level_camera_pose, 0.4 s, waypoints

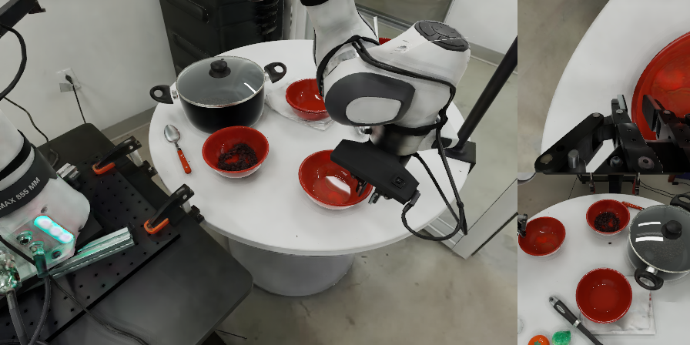R 208 517 384, -4 100 3, -73 -5 69, 25. Camera 576, -3 75 66, 100 3 0
R552629346496600503427495569025

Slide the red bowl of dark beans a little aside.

R549622348495600504426494567025
